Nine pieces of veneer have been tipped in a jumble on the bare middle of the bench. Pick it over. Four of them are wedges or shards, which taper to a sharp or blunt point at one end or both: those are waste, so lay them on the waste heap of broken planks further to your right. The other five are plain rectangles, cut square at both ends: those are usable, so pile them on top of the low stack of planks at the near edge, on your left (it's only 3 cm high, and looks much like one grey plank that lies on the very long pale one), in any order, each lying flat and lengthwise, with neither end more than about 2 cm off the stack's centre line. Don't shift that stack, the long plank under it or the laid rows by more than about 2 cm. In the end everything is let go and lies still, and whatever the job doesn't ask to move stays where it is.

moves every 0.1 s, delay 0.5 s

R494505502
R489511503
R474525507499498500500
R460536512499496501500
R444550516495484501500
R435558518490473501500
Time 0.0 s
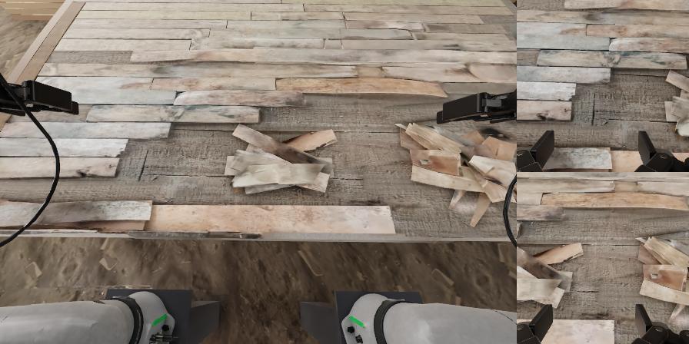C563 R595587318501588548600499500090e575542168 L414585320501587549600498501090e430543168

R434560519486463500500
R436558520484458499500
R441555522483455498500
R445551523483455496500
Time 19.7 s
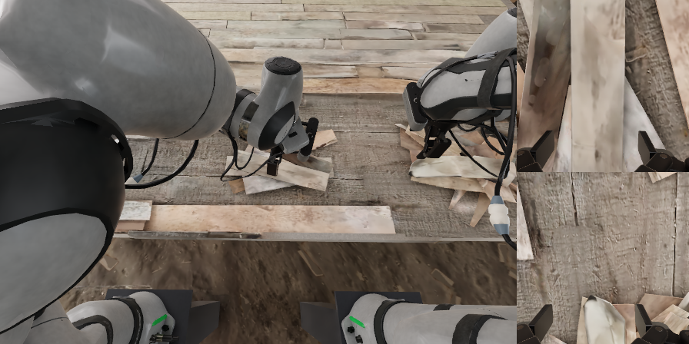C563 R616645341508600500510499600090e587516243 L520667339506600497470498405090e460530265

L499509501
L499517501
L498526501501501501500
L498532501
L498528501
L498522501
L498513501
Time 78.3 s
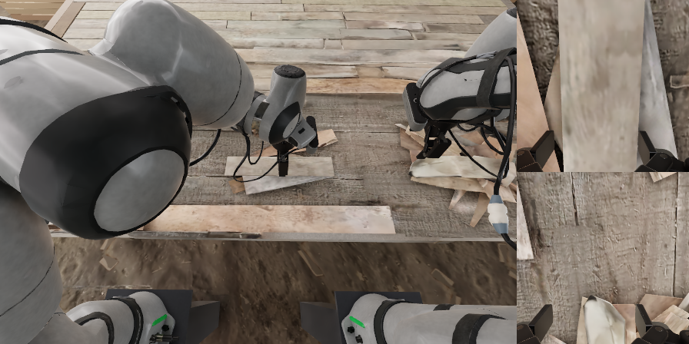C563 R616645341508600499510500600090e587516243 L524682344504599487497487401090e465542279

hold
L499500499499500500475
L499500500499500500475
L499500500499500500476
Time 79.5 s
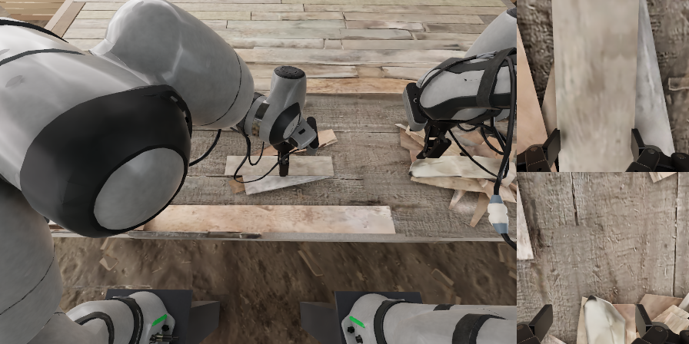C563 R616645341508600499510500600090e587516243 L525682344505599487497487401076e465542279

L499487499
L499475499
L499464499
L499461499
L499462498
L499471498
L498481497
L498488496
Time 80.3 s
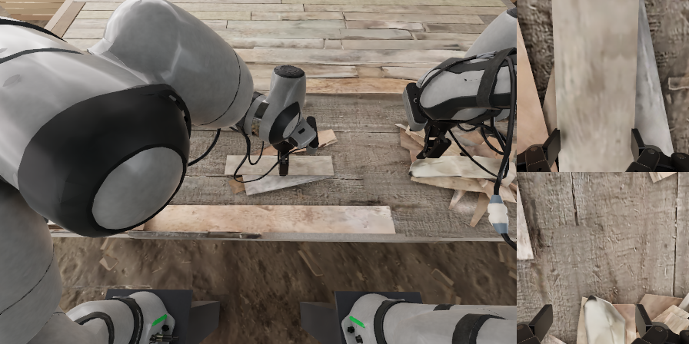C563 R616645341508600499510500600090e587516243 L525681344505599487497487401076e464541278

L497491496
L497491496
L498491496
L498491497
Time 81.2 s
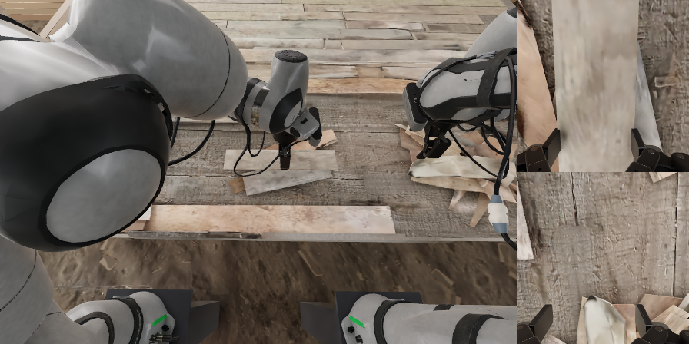C563 R616645341508600499510500600090e587516243 L525672344505599486496487401076e462538276

L500502501
L501502502
L501501502
L501501502
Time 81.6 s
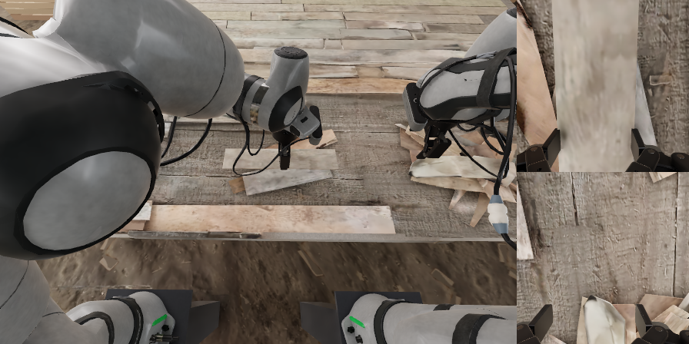C563 R616645341508600499510500600090e587516243 L525671343505599486496487401076e461536275

L502501502
L502501502
L502501502
L502501502
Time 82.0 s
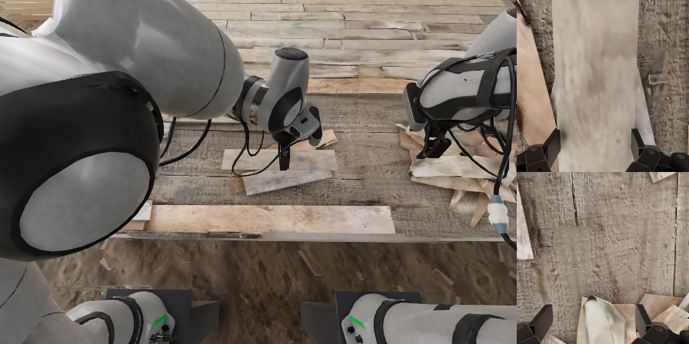C563 R616645341508600499510500600090e587516243 L524671343504599487497487401076e461536275

L502501502
L502501502
L502501502
L502501502
L502501502
L501493502
L501484502
L490467498
L479451493
L450450483
L424456476
L403471468499500502490
L392484462
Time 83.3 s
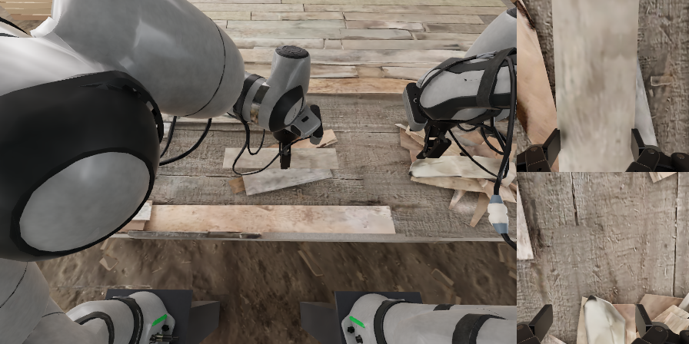C563 R616645341508600499510500600090e587516243 L525669345505599488497488401076e460535273

L392492460501501502490
L396495460
L400496461503501500490
L402495461503501500490
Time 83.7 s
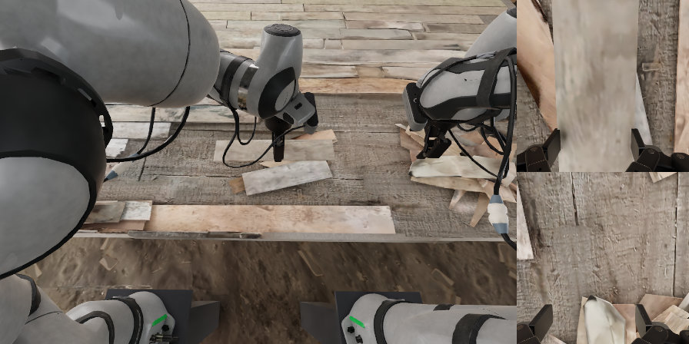C563 R616645341508600499510500600090e587516243 L512657344505599488498488401076e453528267

L403494462503500500490
L404493463503500500490
L406493463504500500490
L407493463504501499490
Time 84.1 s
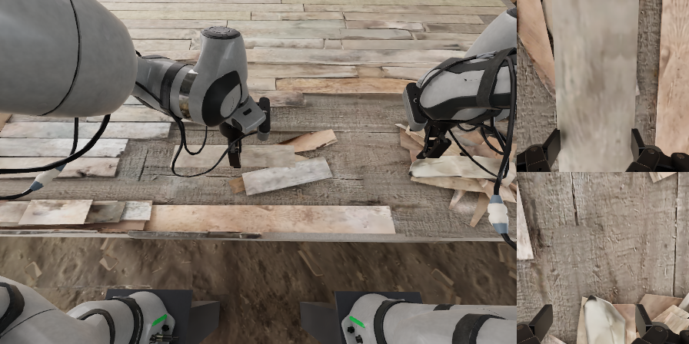C563 R616645341508600499510500600090e587516243 L482657336502599488499488401076e441520256

L409493463504501499490
L410494463504501499490
L412494465504501499490
L414494465504501498490
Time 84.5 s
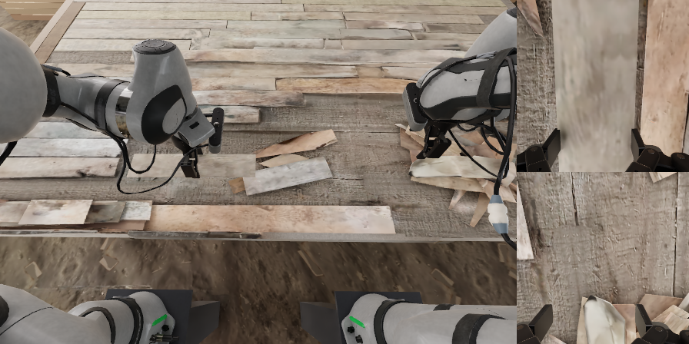C563 R616645341508600499510500600090e587516243 L453657328499599490502490401076e431516244

L415495466504501498490
L415496467504501498490
L416496468504501498490
L417497469504501499490
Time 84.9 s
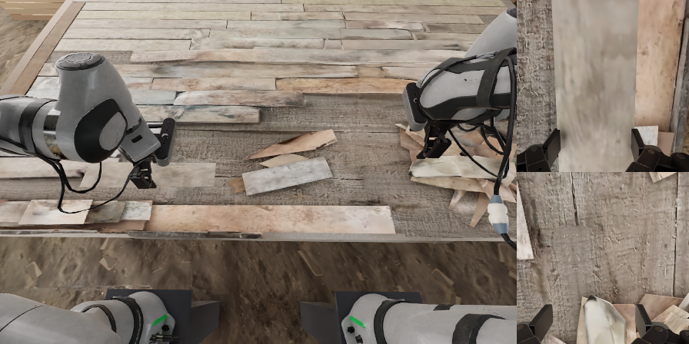C563 R616645341508600499510500600090e587516243 L423656320497600492503492400076e424515233

L419499471503501499490
L420500473502501499490
L429512478
L436525483
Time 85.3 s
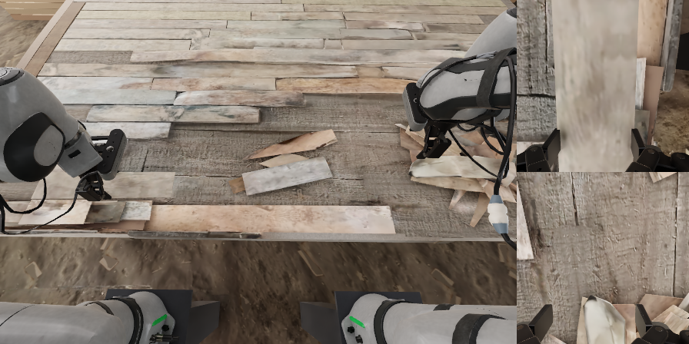C563 R616645341508600499510500600090e587516243 L395656311496600494504494400076e420515226

L456539489
L472548494
L486544498497502500490
L493537501497502500490
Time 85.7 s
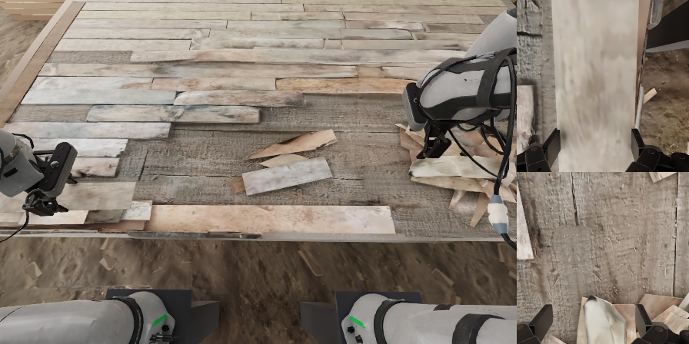C563 R616645341508600499510500600090e587516243 L371655303497600497505498400076e417516225

L495525502
L496515502
L497509502
L499505501
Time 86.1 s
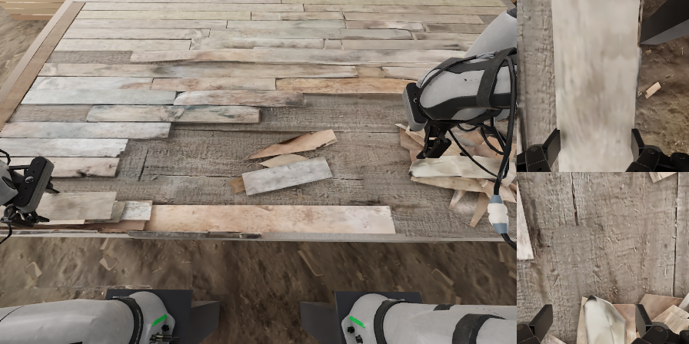C563 R616645341508600499510500600090e587516243 L360665300497600499504499400076e415516235

L500504501
L500505501
L500505501
L501505500
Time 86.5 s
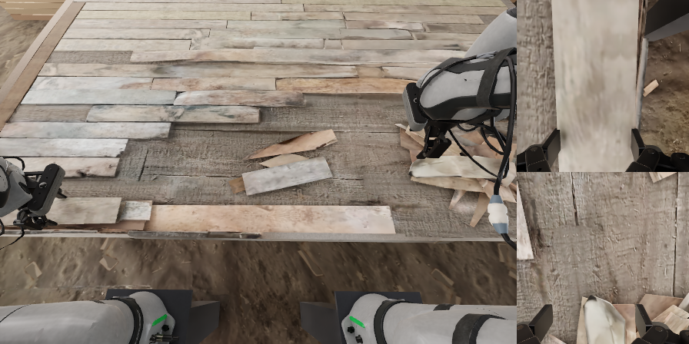C563 R616645341508600499510500600090e587516243 L359671300496600496503496400076e414517246

L501504500
L501504500
L500503500
L500503500
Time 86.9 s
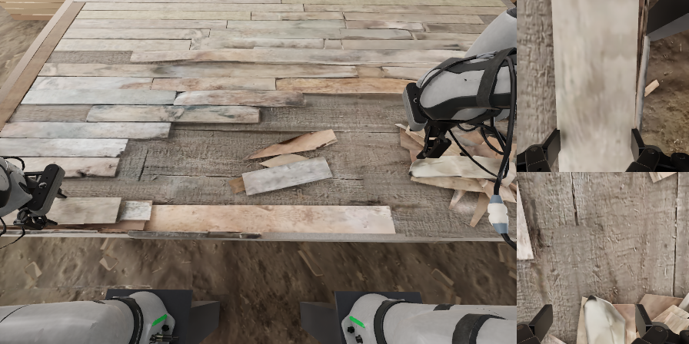C563 R616645341508600499510500600090e587516243 L359671300497600497503497400076e414518247

L499501500500500500514
L499500500500500500514
L499499500500500500514
hold
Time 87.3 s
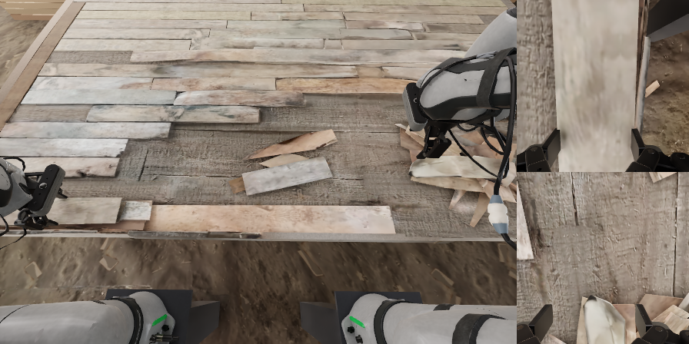C563 R616645341508600499510500600090e587516243 L359672300497600497503497400076e414518248

hold
hold
hold
hold
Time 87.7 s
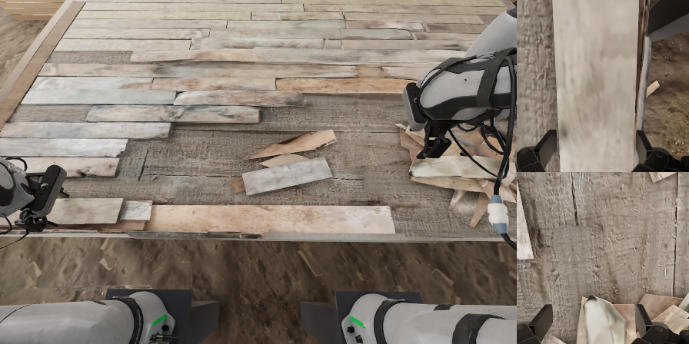C563 R616645341508600499510500600090e587516243 L359673300497600497502497400090e414518249

hold
hold
hold
hold
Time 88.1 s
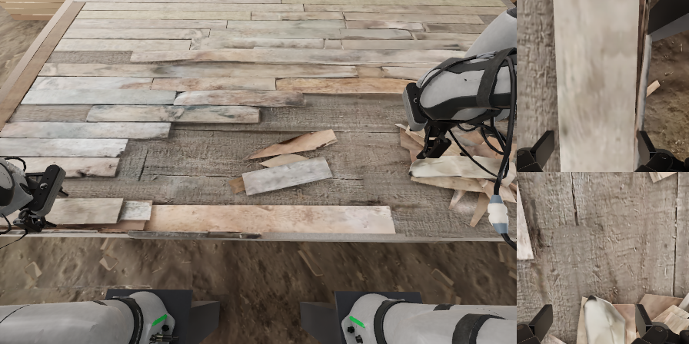C563 R616645341508600499510500600090e586516243 L359673300497600497502497400090e414518248

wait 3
R494501503 L501492499
R487502505 L501483499
R469506512 L505462503
R453510518500498500500 L511441508
R435514525500495501500 L532432525503498499500
R424518530500492502500 L551431538505498499500
R418521533501489503500 L569446549504498500500
R416522536501487503500 L577463554
R416522536501486504500 L574478552
R417522536501486504500 L569487550
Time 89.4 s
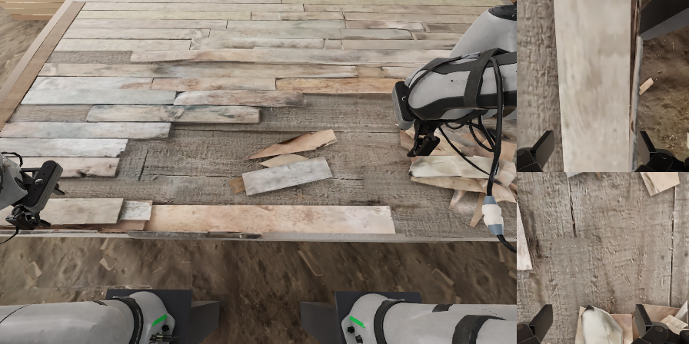C563 R606646344509600499508500600090e585516245 L360664301497600493501493400090e415517240

R418523537501486504500 L556491543
R419523537501486504500 L544493537
R427529534501488504500 L528496528
R435535531501491504500 L518498521
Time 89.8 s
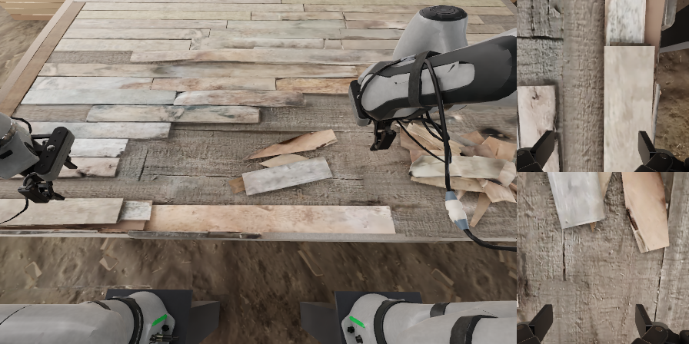C563 R580651353507600500494500600090e579518253 L382650317498600497501497400090e417515228

R455541524500494504500 L509499513
R472544518500498503500 L503500508
R486537512 L501499505
R493529509 L501499504
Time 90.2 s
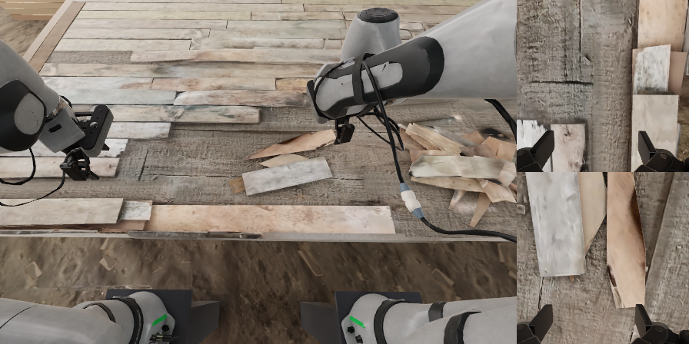C563 R556656361505600502480499598090e573523264 L398647328498600498501498400090e419515231

R495516506 L501499504
R495506504 L501499504
R496501504501501503500 L500499504
R496499503502501503500 L499500503
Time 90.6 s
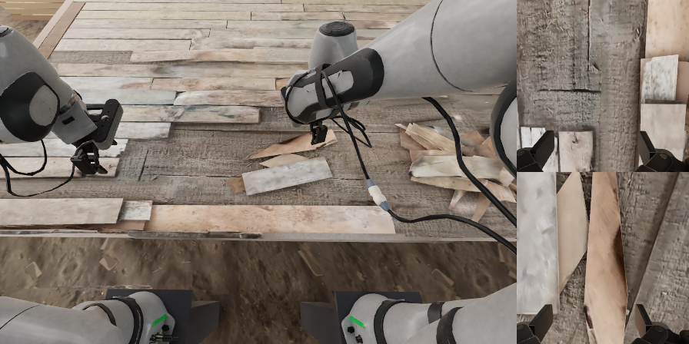C563 R546668366504600501474500597090e568529273 L400648330498600497501497400090e420515234

R496500502 L498501502
R496500501 L497501500
R497501500 L497501499
R498501498 L498500499
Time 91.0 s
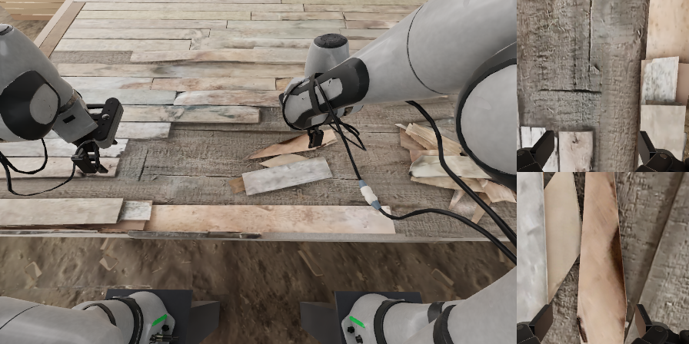C563 R545672367504600501474500597090e567532277 L401647331498600497502497400090e420515234

R500501498
R501501497
R501501498
hold
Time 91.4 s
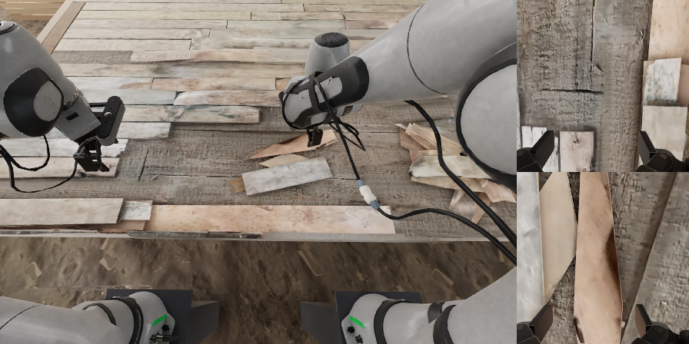C563 R544671368502600503476498597090e567532277 L401647331497600496503496400090e421515236

hold
hold
hold
hold
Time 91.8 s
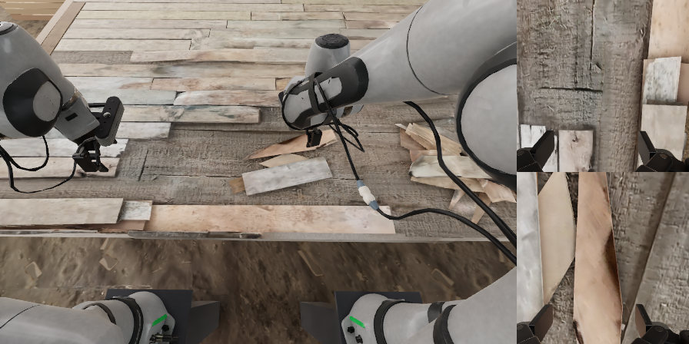C563 R544672368501600503476498597090e567532277 L400648331497600496504496400090e421515236

hold
hold
hold
hold
